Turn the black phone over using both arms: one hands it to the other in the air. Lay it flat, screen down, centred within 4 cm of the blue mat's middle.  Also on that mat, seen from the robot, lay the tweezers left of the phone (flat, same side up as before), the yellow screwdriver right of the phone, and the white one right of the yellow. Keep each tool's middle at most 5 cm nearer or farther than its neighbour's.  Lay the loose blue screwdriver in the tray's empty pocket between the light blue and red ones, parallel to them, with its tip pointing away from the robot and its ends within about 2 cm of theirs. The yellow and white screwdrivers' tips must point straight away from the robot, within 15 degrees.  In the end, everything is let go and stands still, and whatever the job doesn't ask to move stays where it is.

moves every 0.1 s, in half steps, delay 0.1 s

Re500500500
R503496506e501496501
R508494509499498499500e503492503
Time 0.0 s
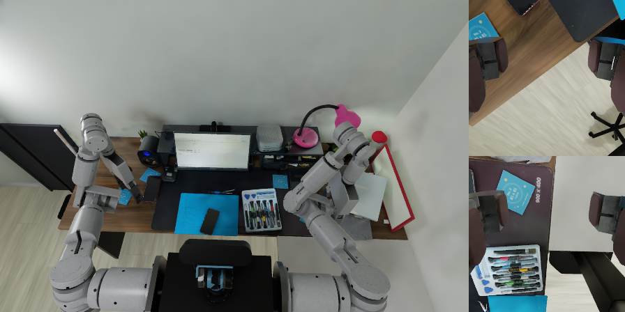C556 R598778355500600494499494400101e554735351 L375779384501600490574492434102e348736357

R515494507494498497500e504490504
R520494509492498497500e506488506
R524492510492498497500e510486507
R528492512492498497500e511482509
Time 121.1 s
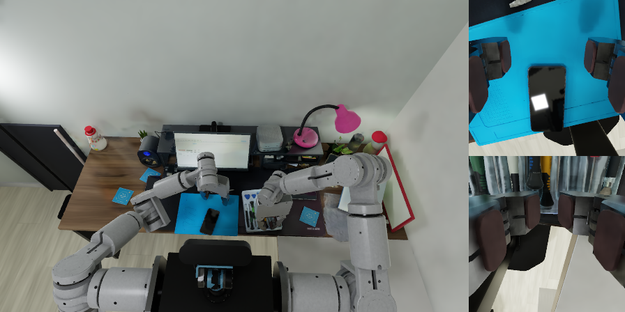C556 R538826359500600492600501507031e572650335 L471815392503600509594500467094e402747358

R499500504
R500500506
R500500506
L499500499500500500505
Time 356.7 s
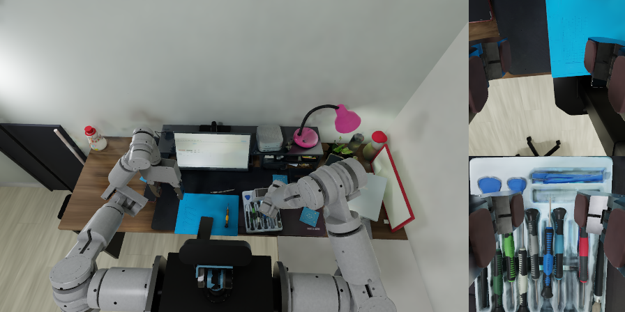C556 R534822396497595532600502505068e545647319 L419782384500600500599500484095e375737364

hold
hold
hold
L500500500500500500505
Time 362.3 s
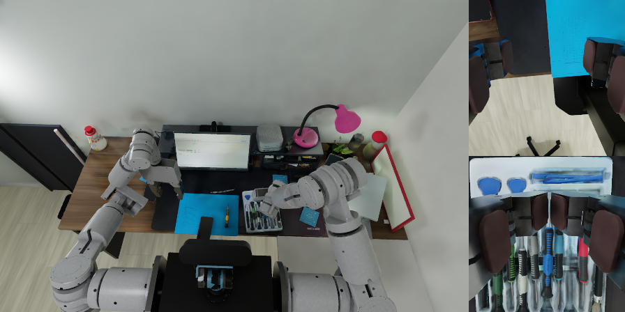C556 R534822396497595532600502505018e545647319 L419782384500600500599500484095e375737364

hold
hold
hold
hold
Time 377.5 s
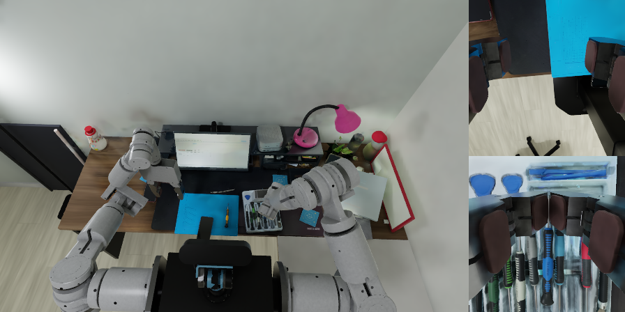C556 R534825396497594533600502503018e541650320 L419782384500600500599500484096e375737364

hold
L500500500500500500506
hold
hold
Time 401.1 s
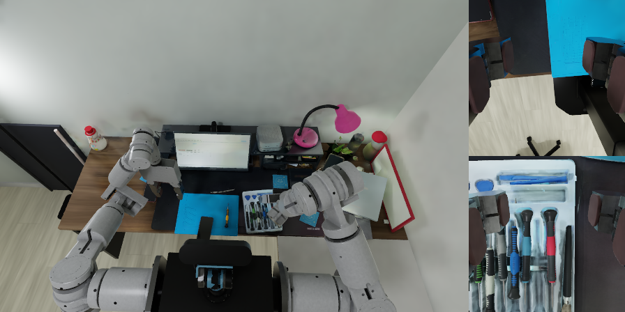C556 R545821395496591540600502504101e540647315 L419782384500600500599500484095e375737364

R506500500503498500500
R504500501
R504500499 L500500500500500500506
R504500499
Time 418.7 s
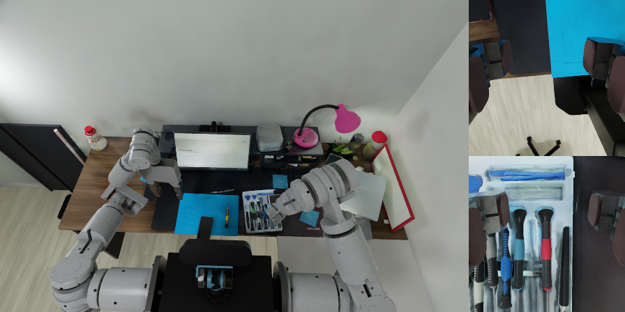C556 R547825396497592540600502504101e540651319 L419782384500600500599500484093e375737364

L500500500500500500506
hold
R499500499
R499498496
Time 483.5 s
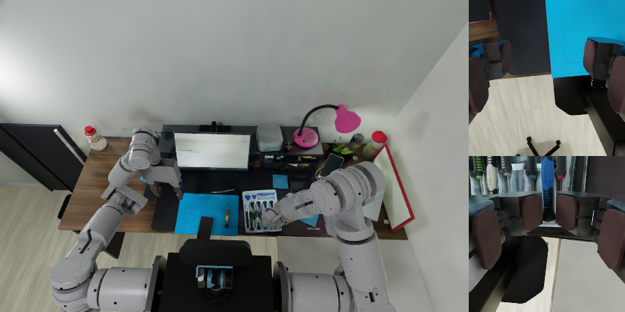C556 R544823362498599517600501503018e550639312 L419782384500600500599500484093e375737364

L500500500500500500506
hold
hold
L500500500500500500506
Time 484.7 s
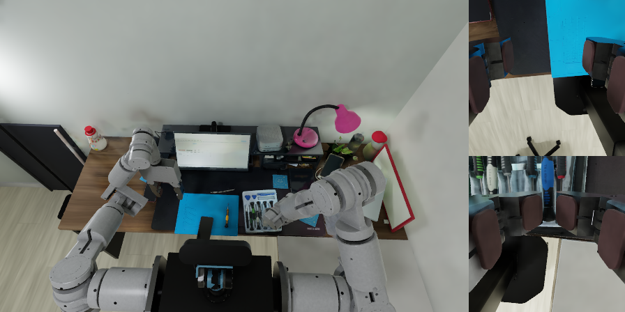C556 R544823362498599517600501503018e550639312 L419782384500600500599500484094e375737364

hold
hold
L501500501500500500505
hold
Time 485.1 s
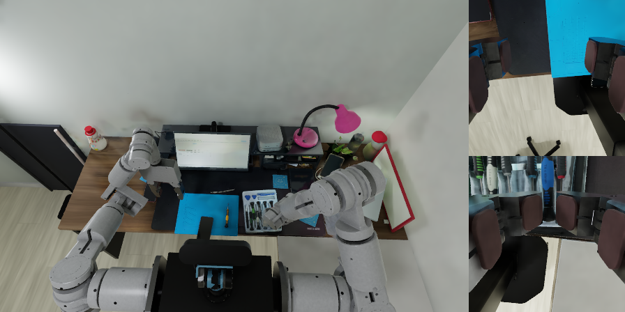C556 R544823362498599517600501503018e550639312 L419782384500600500599500484097e375737364

hold
L500500500500500500506
hold
hold
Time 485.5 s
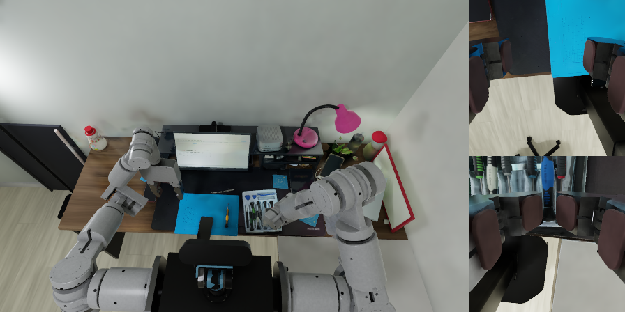C556 R544823362498599517600501503018e550639312 L419782384500600500599500484093e375737364

L500500500500500500507
hold
hold
L500500500500500500506
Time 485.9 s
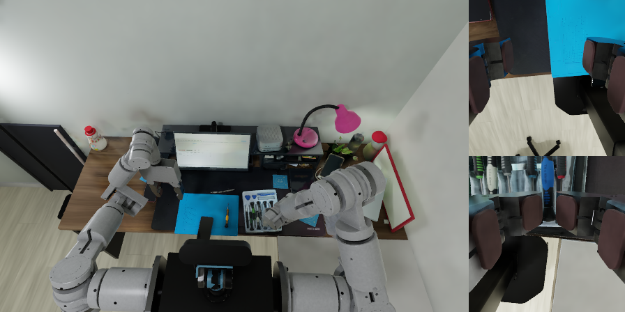C556 R544823362498599517600501503018e550639312 L419782384500600500599500484095e375737364

hold
hold
hold
hold
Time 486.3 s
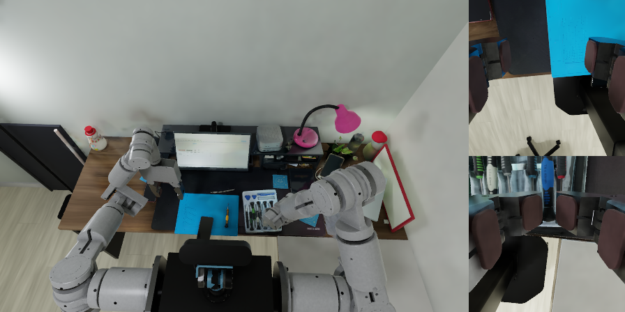C556 R544823362498599517600501503018e550639312 L419782384500600500599500484095e375737364

hold
hold
hold
hold
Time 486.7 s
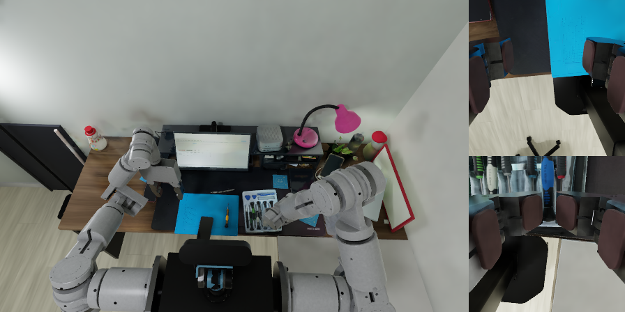C556 R544823362498599517600501503018e550639312 L419782384500600500599500484095e375737364

hold
hold
L500500500500500500505
hold
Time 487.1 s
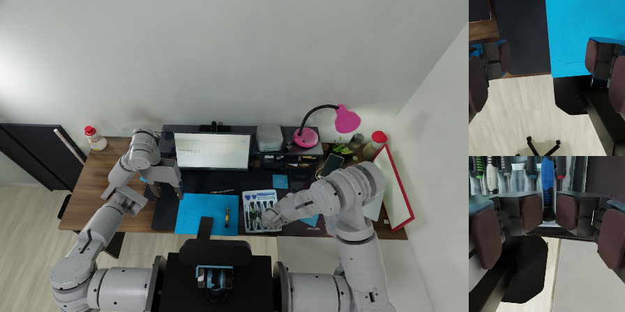C556 R544823362498599517600501503018e550639312 L419782384500600500599500484097e375737364

hold
L500500500500500500506
hold
hold
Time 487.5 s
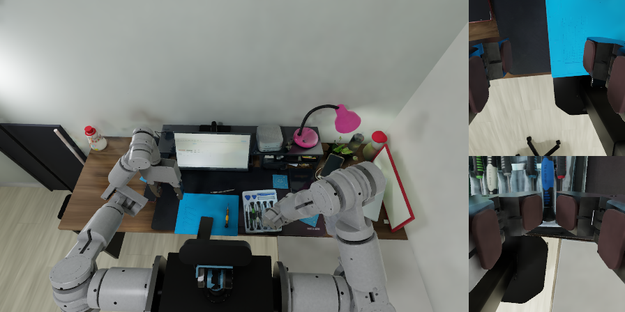C556 R544823362498599517600501503018e550639312 L419782384500600500599500484093e375737364

L500500500500500500507
hold
hold
L500500500500500500505
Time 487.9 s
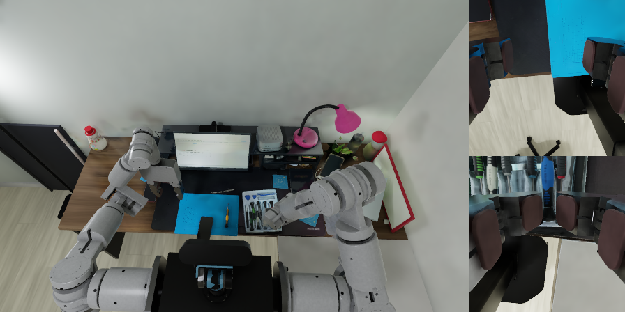C556 R544823362498599517600501503018e550639312 L419782384500600500599500484095e375737364

hold
hold
hold
hold
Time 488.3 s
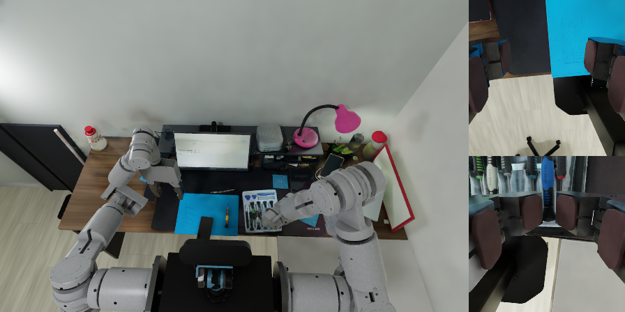C556 R544823362498599517600501503018e550639312 L419782384500600500599500484094e375737364

hold
hold
hold
L500500500500500500505
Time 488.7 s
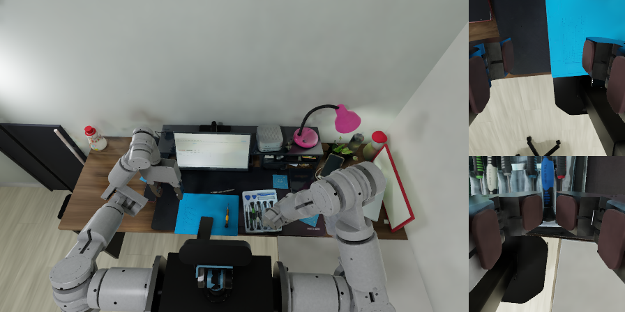C556 R544823362498599517600501503018e550639312 L419782384500600500599500484094e375737364

hold
hold
L500500500500500500505
hold
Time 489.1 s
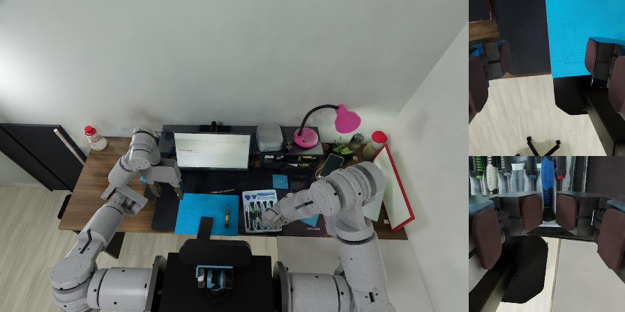C556 R544823362498599517600501503018e550639312 L419782384500600500599500484096e375737364

hold
L500500500500500500507
hold
R499502501
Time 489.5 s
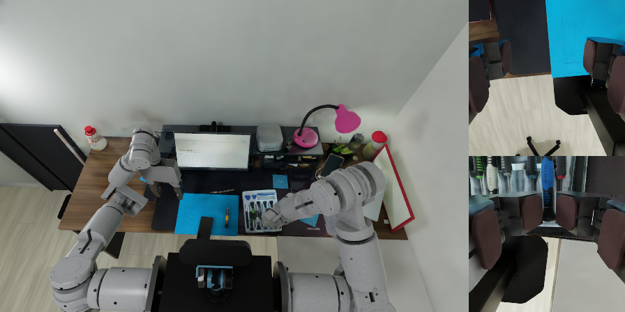C556 R544823362498599517600501503018e549639312 L419782384500600500599500484093e375737364

R499504501 L500500500500500500506
R500504500
R500504500
R499506501 L500500500500500500505
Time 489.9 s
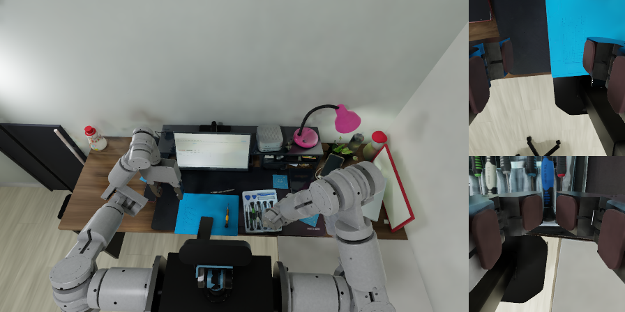C556 R544823362498599517600501503018e549640312 L419782384500600500599500484095e375737364

R500506503
R500504500
R500504500
R500504500
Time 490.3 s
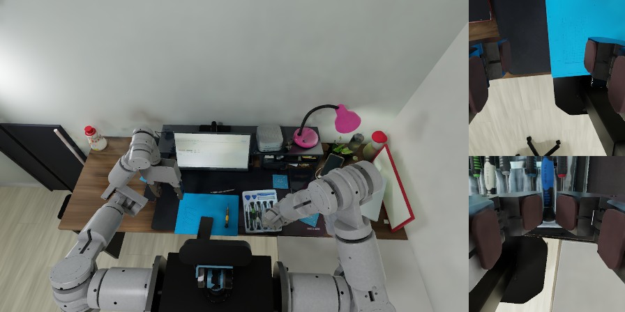C556 R544824362498599517600501503018e549640313 L419782384500600500599500484094e375737364

R499504501
R499506501
R500506503
R501506501 L500500500500500500505
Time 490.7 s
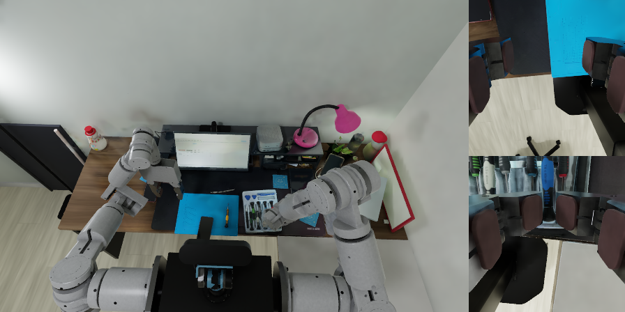C556 R544825362498599517600501504018e548641313 L419782384500600500599500484094e375737364

hold
hold
R500504500 L500500500500500500505
R500506500
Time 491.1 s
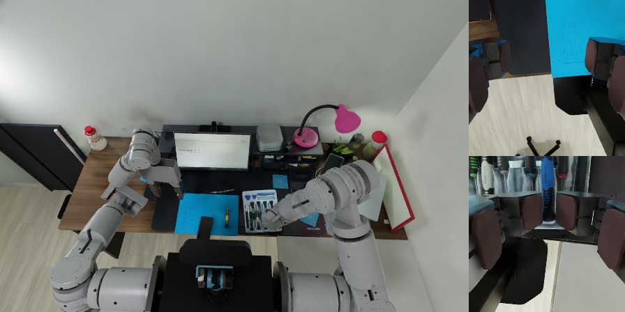C556 R544826362498599517600501504018e548642314 L419782384500600500599500484097e375737364

R500506500
R500504500 L500500500500500500507
R500504500
R500506500
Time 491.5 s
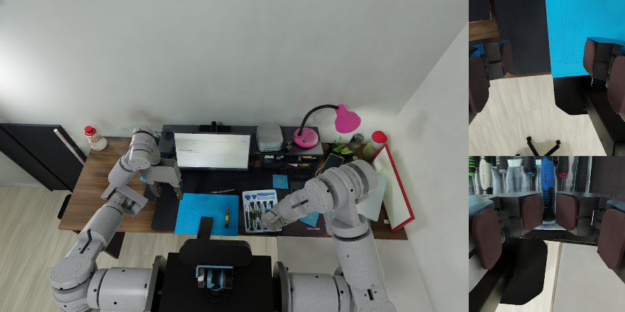C556 R544827362498599517600501504018e547642315 L419782384500600500599500484093e375737364

R500506500 L500500500500500500506
R500504500
R500502500
R500502500 L500500500500500500505
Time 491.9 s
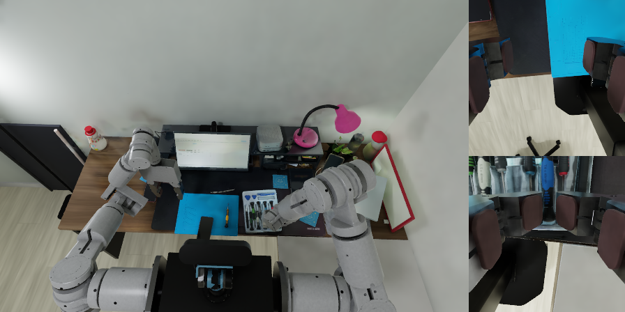C556 R544828362498599517600501504018e547643315 L419782384500600500599500484095e375737364

R500504500
hold
hold
hold
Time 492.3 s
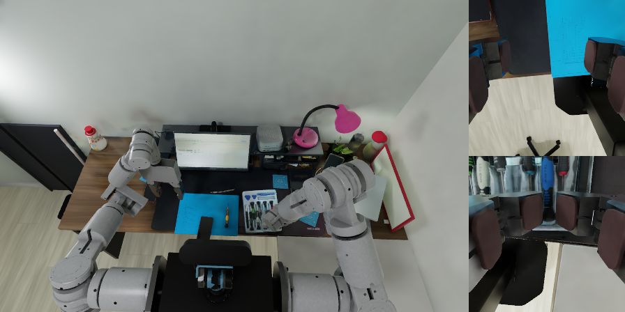C556 R544828362498599517600501504018e547643316 L419782384500600500599500484094e375737364

hold
hold
hold
L500500500500500500505
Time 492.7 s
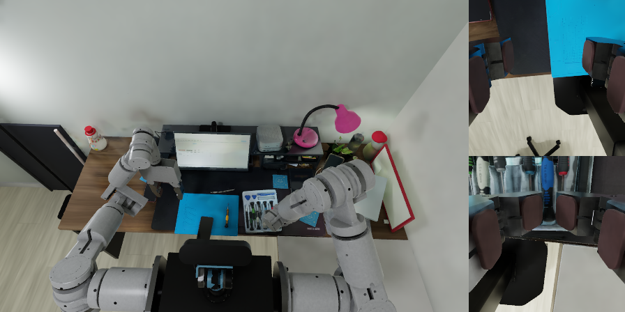C556 R544828362498599517600501503018e547643316 L419782384500600500599500484094e375737364

hold
hold
L500500500500500500505
hold
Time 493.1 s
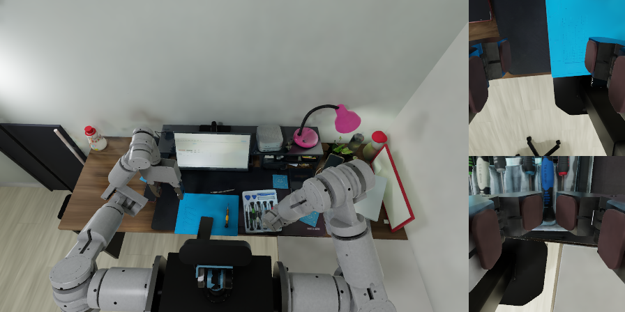C556 R544828362498599517600501503018e547643316 L419782384500600500599500484096e375737364

hold
L500500500500500500507
hold
hold
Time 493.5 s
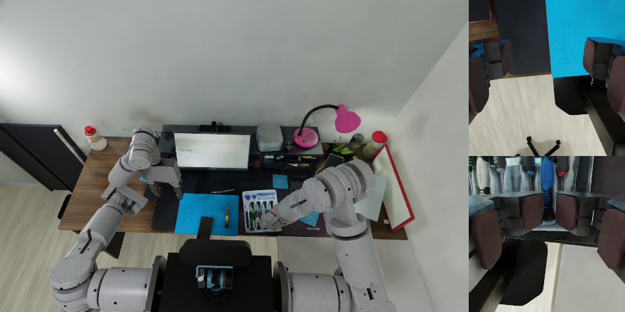C556 R544828362498599517600501503018e547643316 L419782384500600500599500484093e375737364

L500500500500500500506
hold
hold
hold
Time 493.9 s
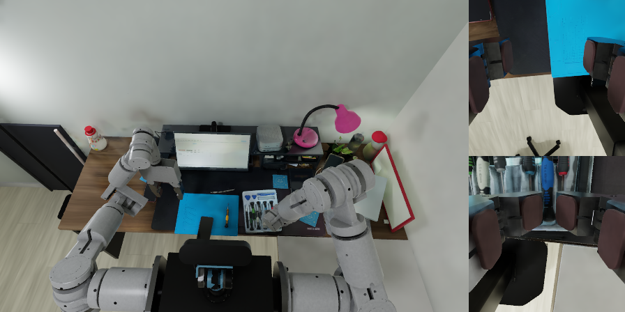C556 R544828362498599517600501503018e547643316 L419782384500600500599500484096e375737364

hold
hold
hold
hold
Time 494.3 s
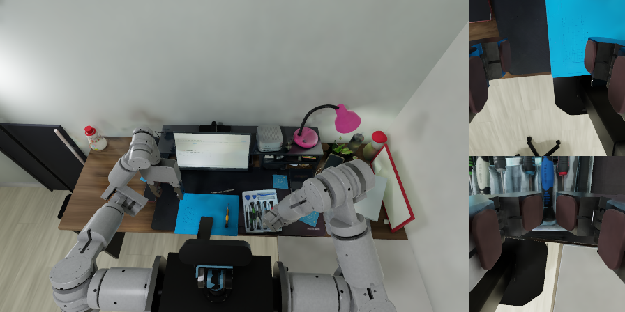C556 R544828362498599517600501503018e547643316 L419782384500600500599500484095e375737364

hold
hold
hold
L500500500500500500505
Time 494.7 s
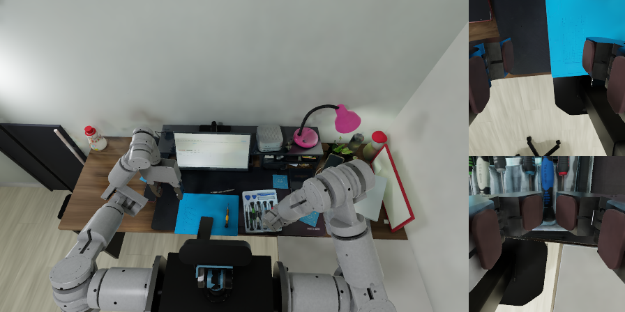C556 R544828362498599517600501503018e547643316 L419782384500600500599500484095e375737364

hold
hold
L500500500500500500506
hold
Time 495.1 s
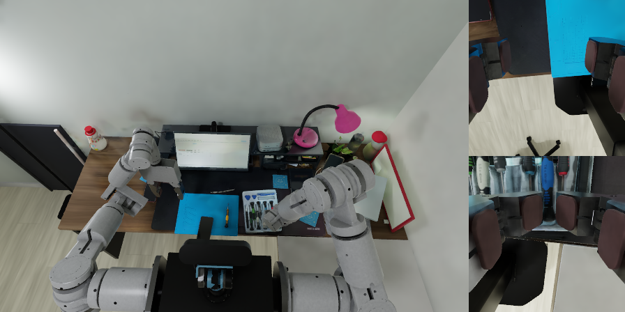C556 R544828362498599517600501503018e547643316 L419782384500600500599500484096e375737364

hold
L500500500500500500507
hold
hold
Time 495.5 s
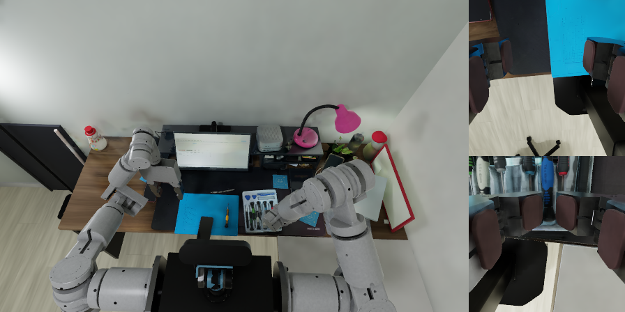C556 R544828362498599517600501503018e547643316 L419782384500600500599500484094e375737364

L500500500500500500505
hold
hold
hold
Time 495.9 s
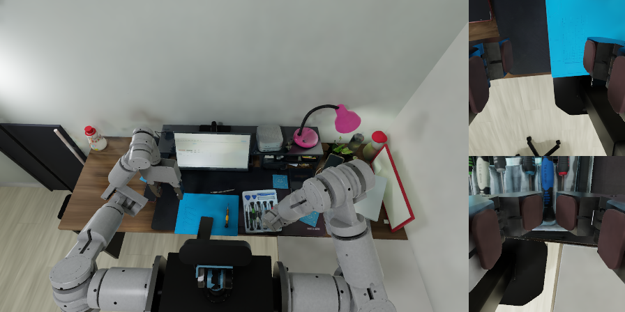C556 R544828362498599517600501503018e547643316 L419782384500600500599500484095e375737364

hold
hold
hold
hold
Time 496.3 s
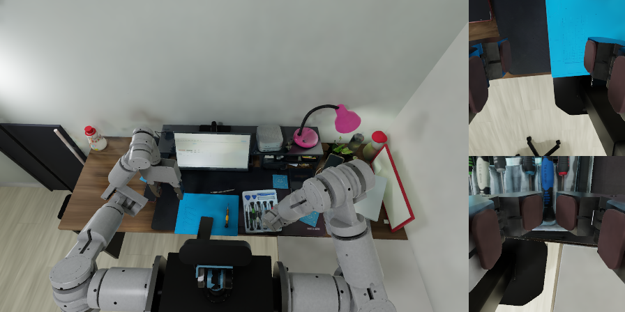C556 R544828362498599517600501503018e547643316 L419782384500600500599500484094e375737364

L500500500500500500505
hold
hold
L500500500500500500505
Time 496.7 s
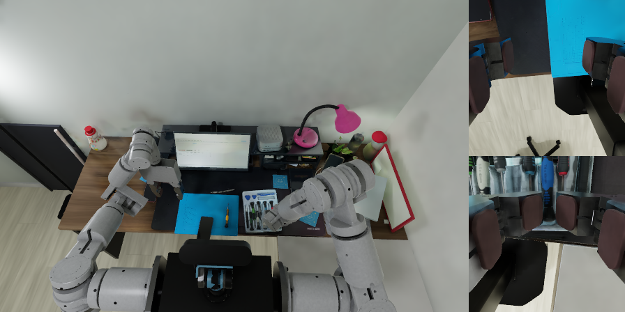C556 R544828362498599517600501503018e547643316 L419782384500600500599500484095e375737364

hold
hold
L500500500500500500507
hold
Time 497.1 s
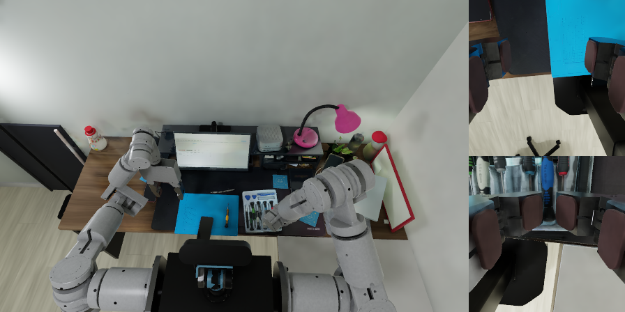C556 R544828362498599517600501503018e547643316 L419782384500600500599500484096e375737364

hold
L500500500500500500506
hold
hold
